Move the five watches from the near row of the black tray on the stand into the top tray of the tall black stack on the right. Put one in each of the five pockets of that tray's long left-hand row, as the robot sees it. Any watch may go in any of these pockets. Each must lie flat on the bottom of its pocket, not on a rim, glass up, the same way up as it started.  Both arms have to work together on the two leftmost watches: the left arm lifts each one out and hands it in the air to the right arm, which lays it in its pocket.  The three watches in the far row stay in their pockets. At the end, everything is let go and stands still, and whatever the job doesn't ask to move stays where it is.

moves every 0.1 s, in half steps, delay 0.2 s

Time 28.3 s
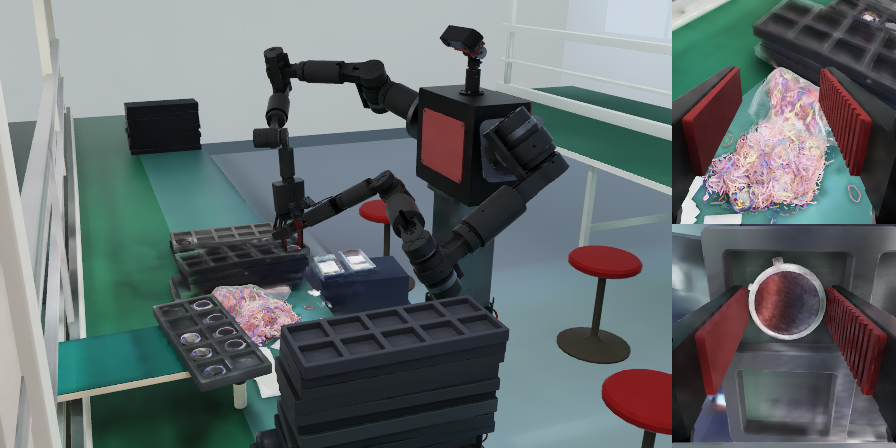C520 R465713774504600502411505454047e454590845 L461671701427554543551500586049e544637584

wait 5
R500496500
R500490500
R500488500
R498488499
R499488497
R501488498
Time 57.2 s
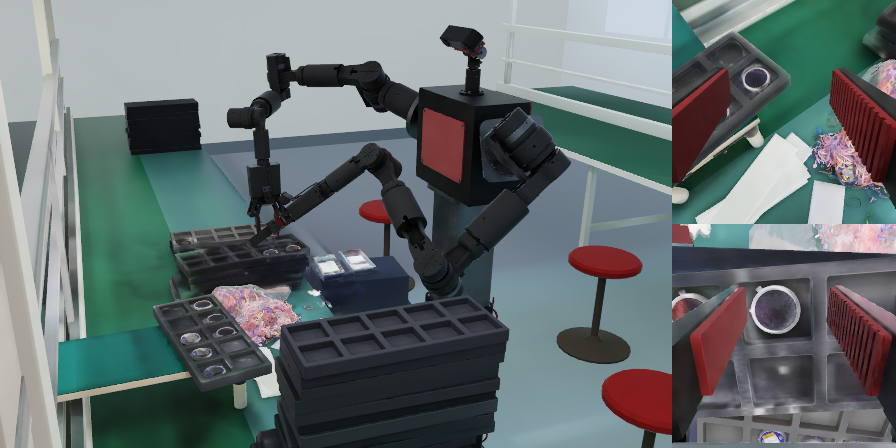C520 R447696760504600493408501461049e454595845 L449660657425565513525510596061e551649590

L581556367499486461500e525532519
L592562390501492462500e524530521
L597562411505494463500e525530519
L594556432508496467500e523524519
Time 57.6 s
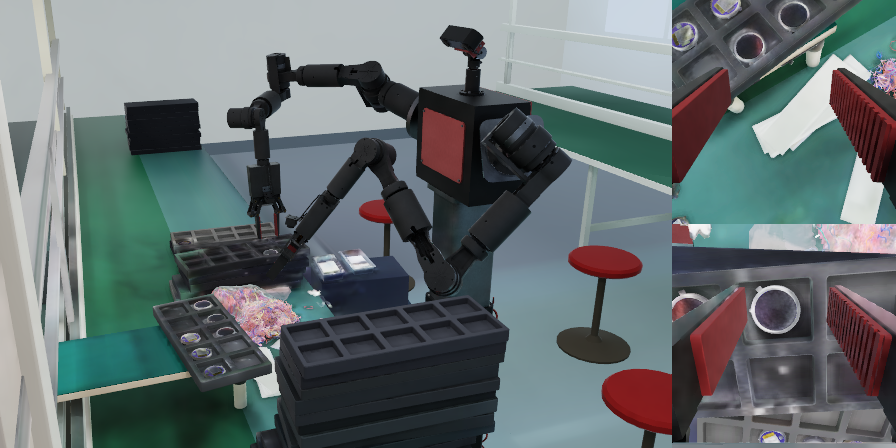C520 R447696760504600493408501461049e454595845 L464670626444583502517509598061e556656594

L584546449507500473500e520520516
L566534468505500479500e515516512
L539520486504500489500e508508507
L513508494e505504504
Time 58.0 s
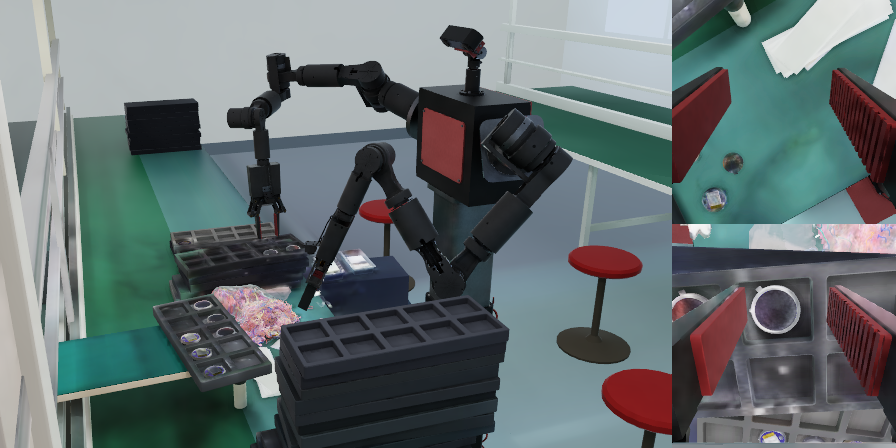C520 R447696760504600493408501461049e454595845 L483681613464593505518502598061e560661597

hold
hold
hold
hold
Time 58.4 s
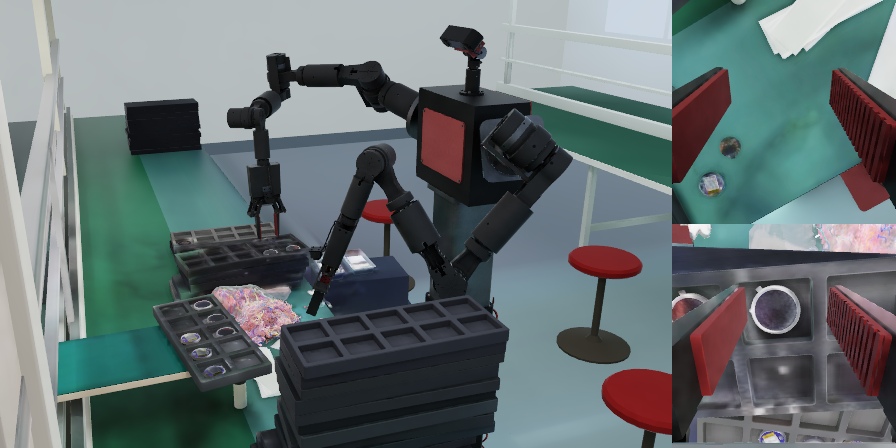C520 R447696760504600493408501461049e454595844 L486683612467594506518500598061e561662598

R493500485497502503500e499504496
R472500441488506504500e494516481
R445496385478510507500e489532458
R424488333468516512500e487548434
R412476293459520513500e490560416
R408464268456524510500e495566394
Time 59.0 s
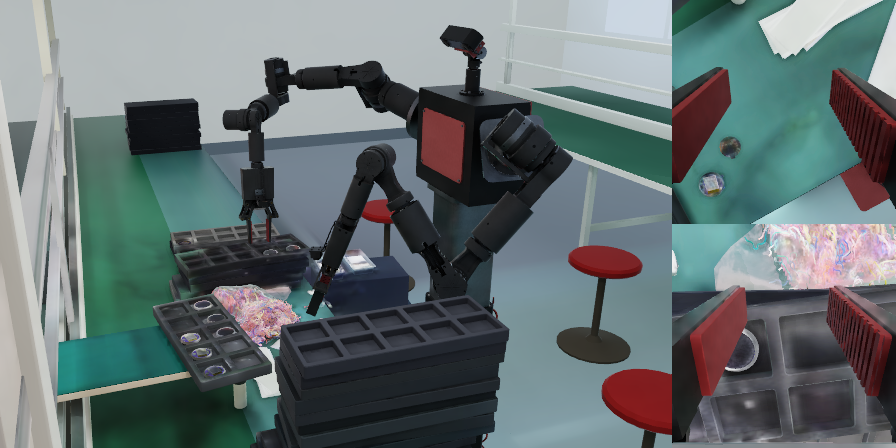C520 R439696744499598482406493468049e453600838 L486683612467594506518500598061e561662598

R411456254453528507500e504568376
R423452252452530504500e518568366
R440456262453530500500e531564358
R464468279457530495500e545556357
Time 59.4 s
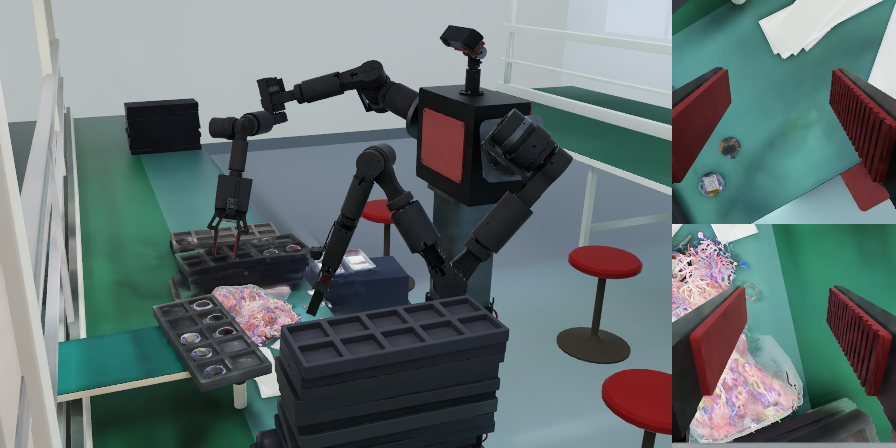C520 R419688695485587453403479492049e453613816 L486683612467594506518500598061e561662598

R486484300463528491500e560548356
R514502323471524487500e570536363
R540522345478522486500e577526372
R562534367483516488500e577518390
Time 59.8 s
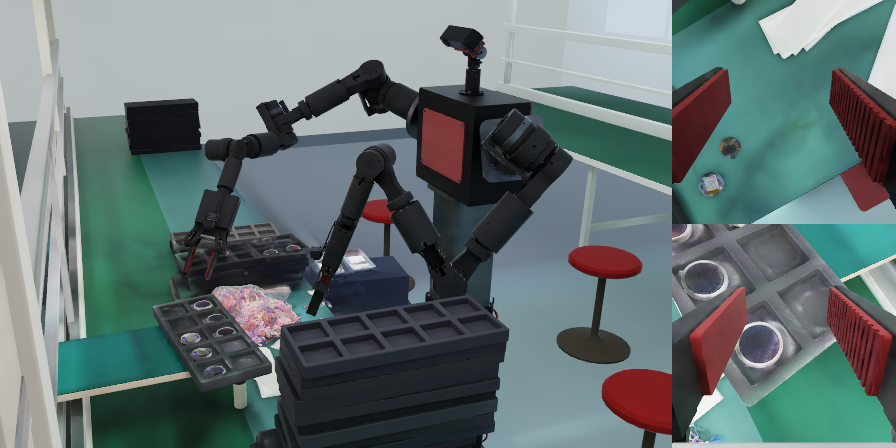C520 R411682651475571434403484520049e462624788 L486683612467594506518500598061e561662598

R575538391488510487500e575512408
R574538416493508489500e566506428
R566534441496506492500e550502448
R544520465e529502472
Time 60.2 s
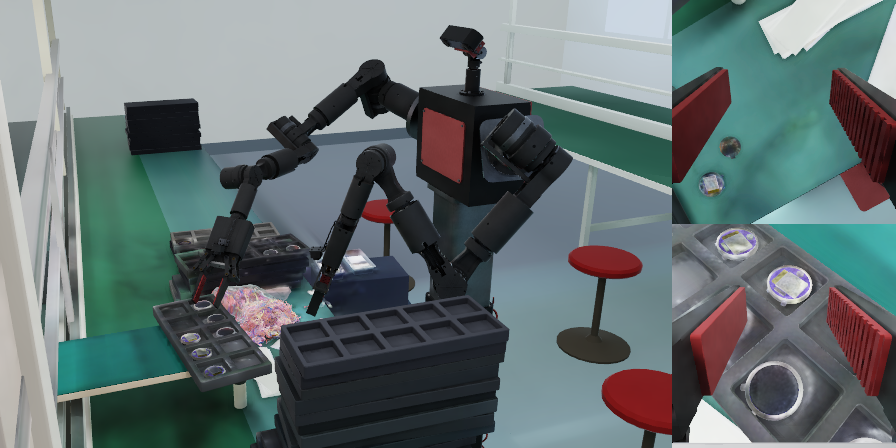C520 R422689626473565429405496532049e476628767 L486683612467594506518500598061e561662598

R517508487e512500491
hold
hold
hold
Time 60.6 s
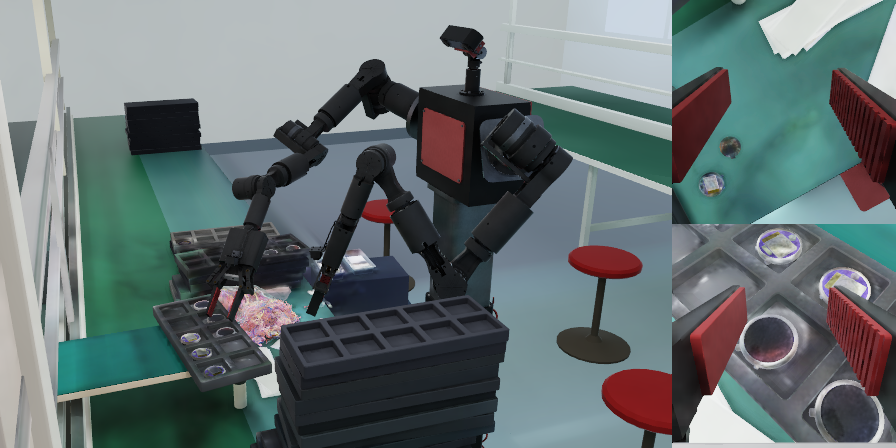C520 R430692619474565428406499534049e483628760 L486683612467594506518500598061e561662598

hold
R500500500500500500475
R500500500498500499475
R500500500500500500484
hold
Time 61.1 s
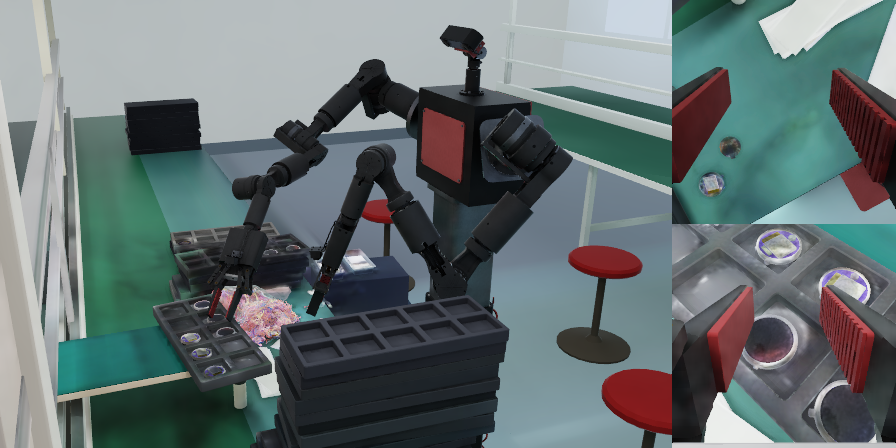C520 R430692619473564428406499534031e483628760 L486683612467594506518500598061e561662598

hold
hold
hold
hold
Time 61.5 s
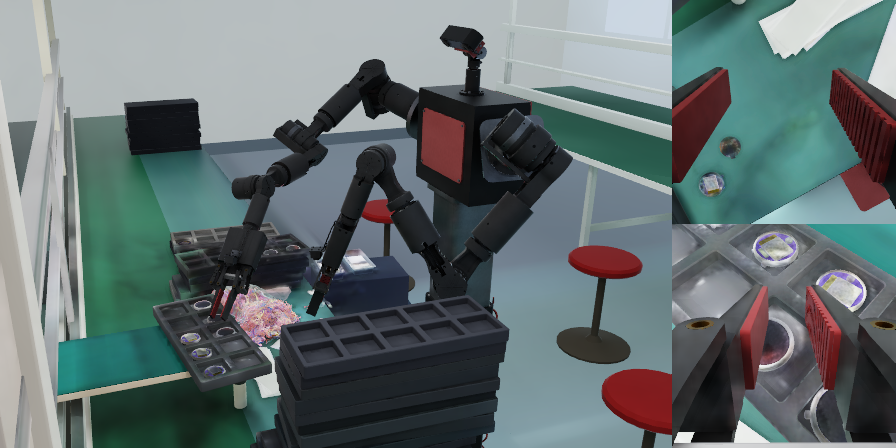C520 R429692619473564428406499534023e483628760 L486683612467594506518500598061e561662598

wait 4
R505516498e507504498
R519548494e520510490
R524554494e523512489
R514532496e513506494
R504508499
hold
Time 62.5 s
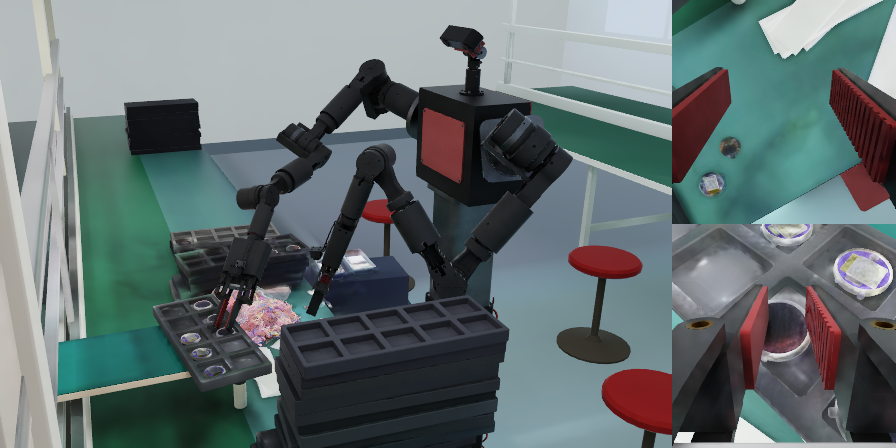C520 R432699618473564428406499534023e485629758 L486683612467594506518500598061e561662598

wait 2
R494502504e497502503
R485506514e492506510
R482508515e492508512
R488506509e495504507
